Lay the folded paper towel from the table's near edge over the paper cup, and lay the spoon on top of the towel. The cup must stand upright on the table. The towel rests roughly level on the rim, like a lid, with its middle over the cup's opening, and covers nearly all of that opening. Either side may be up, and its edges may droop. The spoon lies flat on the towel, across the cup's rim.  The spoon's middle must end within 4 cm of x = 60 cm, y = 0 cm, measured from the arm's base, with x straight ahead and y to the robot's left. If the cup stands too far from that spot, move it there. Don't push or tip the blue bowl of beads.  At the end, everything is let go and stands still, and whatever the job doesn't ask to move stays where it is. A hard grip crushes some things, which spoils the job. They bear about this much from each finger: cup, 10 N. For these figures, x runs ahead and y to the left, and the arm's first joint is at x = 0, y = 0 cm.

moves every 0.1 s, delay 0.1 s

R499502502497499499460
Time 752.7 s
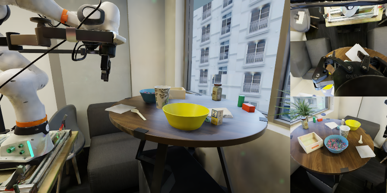C513 R452524430491597479487520597087e342443420

R497505505494497497460
R495509510488494494460
R492513513483492491463
R490514515480490488472
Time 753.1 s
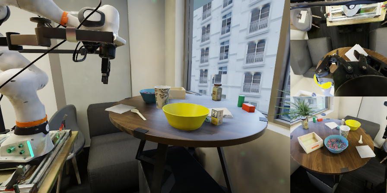C513 R451526433494596471483527595054e340443421

R488514515479489487482
R488513513478489486492
R488513512478489486500
R489513512478489486500
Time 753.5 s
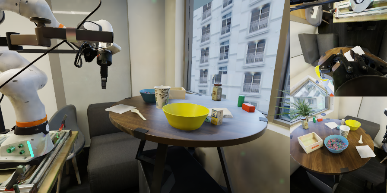C513 R448531439508587451476549584036e337445423

R490513512479489486500
R490513513479489486500
R490514515479489486500
R490515517479489486500
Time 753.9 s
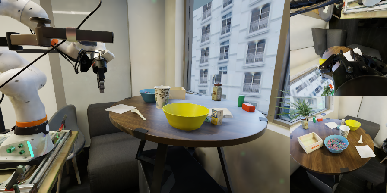C513 R444536444524573436474569568036e335446425

R491517519479489487500
R492518520479489488500
R493519520479489489500
R495520517479490489500
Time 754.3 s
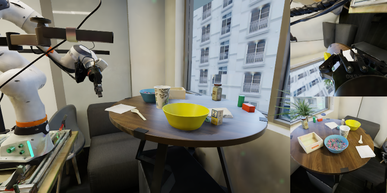C513 R441542450541554427476584549036e337445430

R497521514479491489500
R502526511483494491500
R505529509488496494500
R507529509492498497500
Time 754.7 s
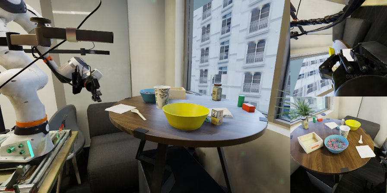C513 R440549453554534423482594529036e348443438

R507521508496500499500
R507519507
R507515506499501499500
R506513505e583503497
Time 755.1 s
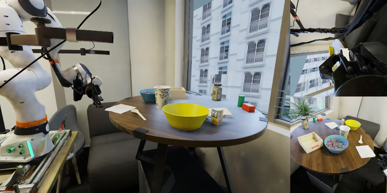C513 R441555454555530422483596524036e367441442

R505513504498501499500
R504513504
R504513504500501500500e561511497
R504513504e548512501
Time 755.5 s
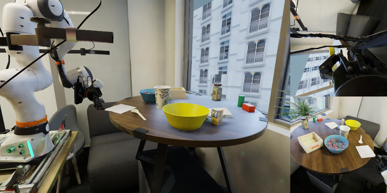C513 R442559454556527422484596522036e385442441

R505509503499500499500
R504504503
R503501504
R503498504
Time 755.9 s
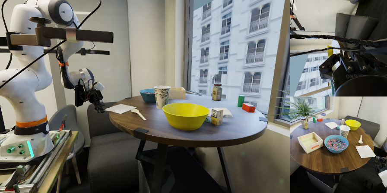C513 R443562453556528422483596522036e394444441

R504496504
R504495503
R504495503
R503496502
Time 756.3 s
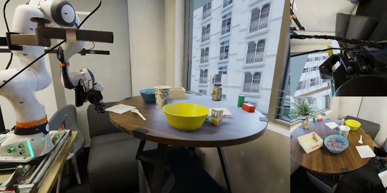C513 R443562454556527422484596522036e396445441

R502498501
hold
hold
hold
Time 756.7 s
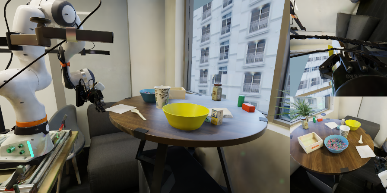C513 R443561454556526422485596521036e397445441

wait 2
R502500497
R504499494
R508499489
R510499484
R512499482
R509500485
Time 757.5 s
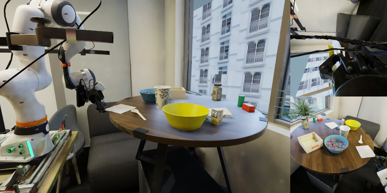C513 R445561452555526421486597522036e396445440

R508499487
R507498488
R508498488
R508498487
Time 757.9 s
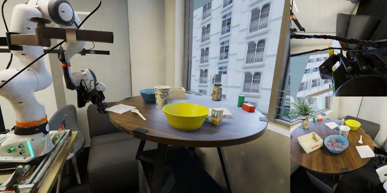C513 R447561450555526421486596522036e394444439

R508498487
R507498488
R505498490
R504498493
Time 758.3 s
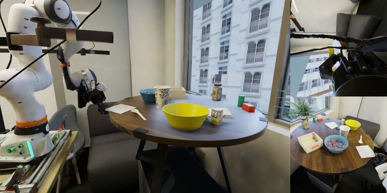C513 R449561447555526421486597522036e392443439

R503499494
R502499495
R502500495
R502500495
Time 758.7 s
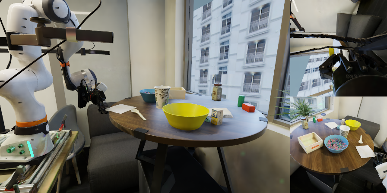C513 R449561447555526421486596522036e390443439

R502499496
R501498498
R500498499
hold
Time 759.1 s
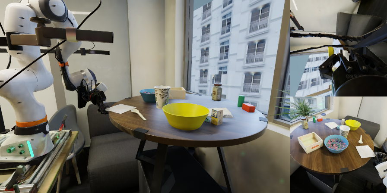C513 R449561446557526422485597521036e387442439

hold
hold
hold
R499502501
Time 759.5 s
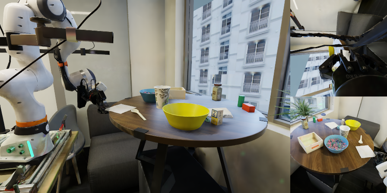C513 R450560446557526422485597521036e386442440

R499502501
R499502501
R499502501
R499502501
R499502501
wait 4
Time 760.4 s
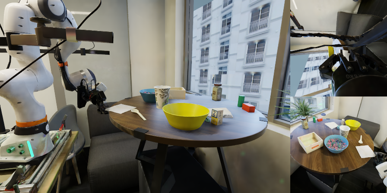C513 R449561446557527422484596521036e387442439

hold
R500498498
R500498498
R500498499e504501500
R499499499499501499463e504501500
R499499500500500499464
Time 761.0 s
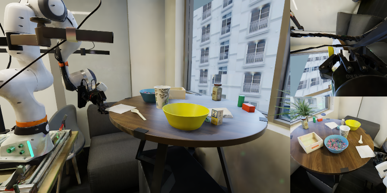C513 R450561446556526421485597521032e387442439

R499500501500500500467
R499500502500499500477e502500500
R499500502500499500486e502500499
R499500501500500500490
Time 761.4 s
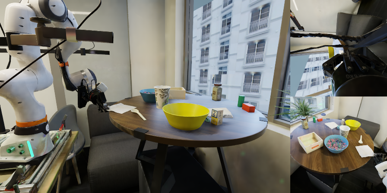C513 R449561446556526422485597521009e388442439

R500500500500500500490
R500500499500500500490
hold
hold
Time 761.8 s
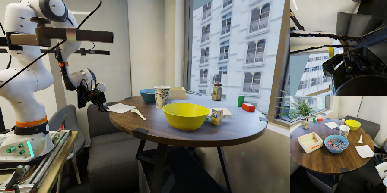C513 R449561446556526422485597521009e388442439

hold
hold
R502490500
R505479501
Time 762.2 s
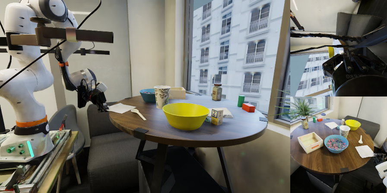C513 R449561446556526421485596521009e384442440

R510457503
R516435505e364503510
R524418508498497497491e368509502
R520431508499496495491
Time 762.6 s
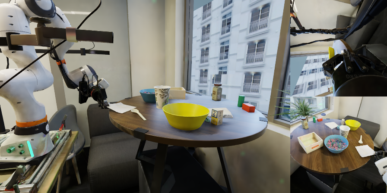C513 R452551446552527419482596521009e367441442

R520432510500496496491
R525437510501493499491
R533435512502490502491
R540433514503487503491
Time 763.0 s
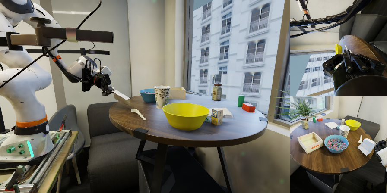C513 R459533448556526421484597520009e347443440

R545432517502485502491
R548432518501484502491
R549434519501483502491
R554441520501484503491
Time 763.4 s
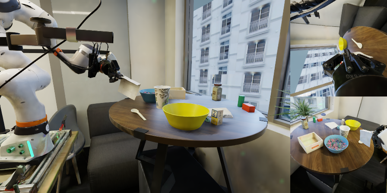C513 R472514452564529429480596521009e341445437

R558446522501484503491
R557461522500488502491
R557474521499492502491
R556485521499495502491
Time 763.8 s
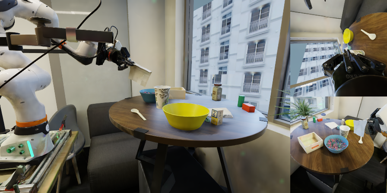C513 R486500457571530436478596519009e344444437

R544493518500496502491
R544497519500496502491
R546497520500497501491
R547497521
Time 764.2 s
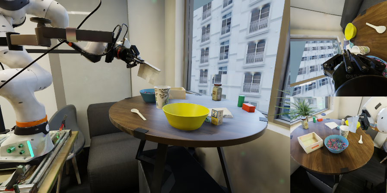C513 R498500460572531438475595519009e356441438

R540497517
R537499516
R533498515
R530497514
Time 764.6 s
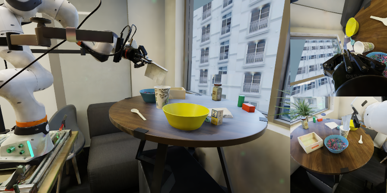C513 R508500463572532438475595519009e368440438

R527497513
R523496512
R520496511
R518496510
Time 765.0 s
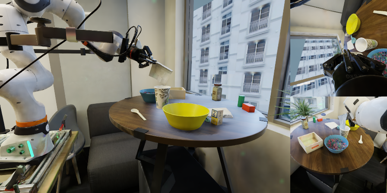C513 R514500465571532438474595520009e376440437

R516496509
R515496509
R515496508
R512496508
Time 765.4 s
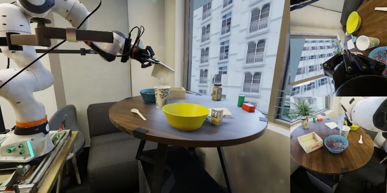C513 R517500466571532438474595520009e381440436

R510496507
R507495506
R505495505
R505494505
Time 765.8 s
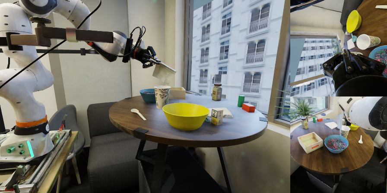C513 R518500466571533438474594520009e383440436

R504495505
R504496504
R502498503
R501499501
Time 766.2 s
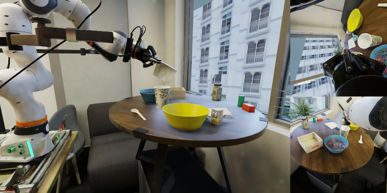C513 R519499467573531439475595519009e383440436

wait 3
R500508499
R499516498
R497529493
R494540488
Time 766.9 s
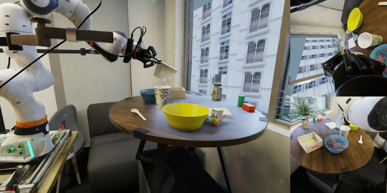C513 R520502467573531439475595519009e385441436

R493535488
R488529479496500496491
R484521471494500493491
R479517463492500490491
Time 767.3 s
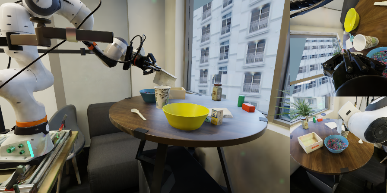C513 R518511464573528438478596518009e386441435

R474515459491500489491
R473514459490500488491
R472514462490500488491
R474517466491500489491
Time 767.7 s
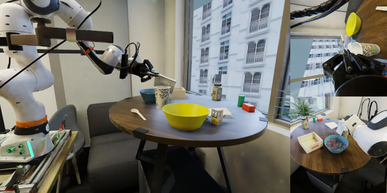C513 R513517454576515436488599509009e385441435

R477520471492500490491
R482515479494499493491
R487518484496499496491
R491518487
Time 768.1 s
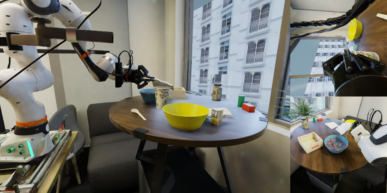C513 R509522448577504436497600503009e386441435

R492519488
R494515490
R494514491
R495513491
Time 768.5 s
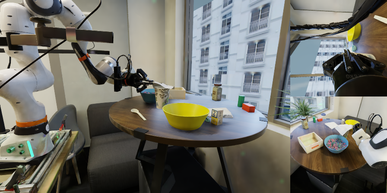C513 R508526447577503436498600503009e388441435

R495513491
R495514491
R494515490
R494515490
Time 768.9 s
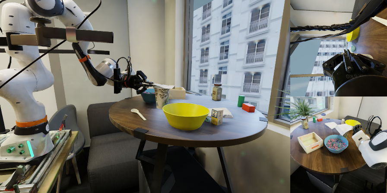C513 R508528446577503436498600502009e390442434

R495512491
R495508492
R496506493
R496504493
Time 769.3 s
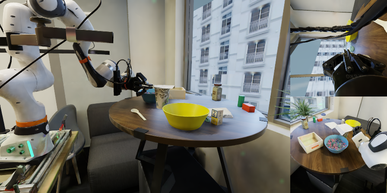C513 R507530446577503436498600503009e392442434

R496504493
R496504493
R496503493
R497502495
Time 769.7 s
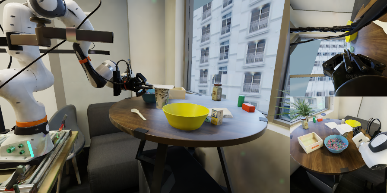C513 R507531445577503436498600502009e392442434

R498500497
R499498499
R499498500
R500497500
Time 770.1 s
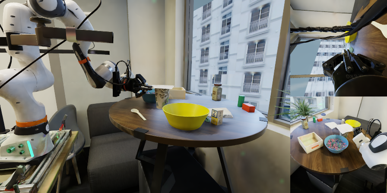C513 R506532444577503436497600502009e392442434

R500497500
R500498500
hold
hold
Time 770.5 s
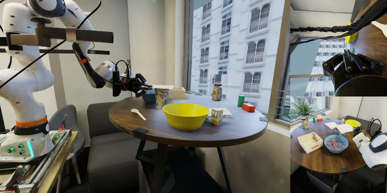C513 R506531444577503436498600502009e392442434

hold
hold
hold
hold
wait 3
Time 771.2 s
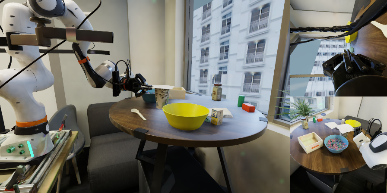C513 R506531444577503436497600502009e391442434

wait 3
R500500499500500500527
R500500500500500500527
R500500500500500500525
R500500500500500500516
